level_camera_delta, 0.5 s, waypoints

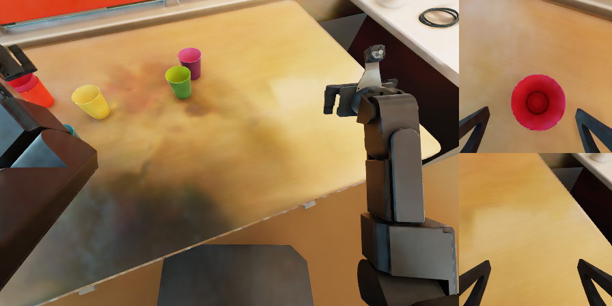R 299 374 385, 9 54 84, 99 -14 -2, 99. L -593 376 447, -45 72 53, 76 0 65, 98. Base. Camera 508, 0 87 49, 100 0 0

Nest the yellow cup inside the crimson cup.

R500500500500500500500 L690506472502532500502 B500500500
